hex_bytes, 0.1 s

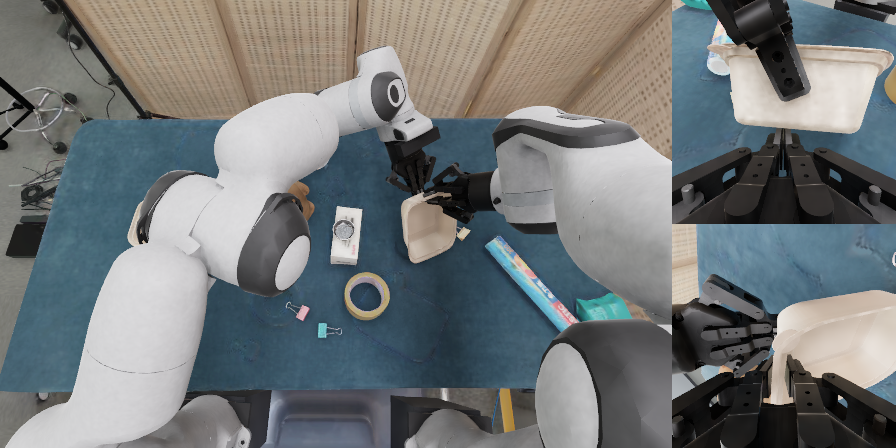R 211 708 348, -61 73 29, 37 59 -72, 9. L 198 766 377, 37 69 -62, -86 0 -50, 1. Camera 856, 0 93 37, 100 0 0

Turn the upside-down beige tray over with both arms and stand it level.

7F07E880B77E7FC839FFF83F81780A800800800FFB
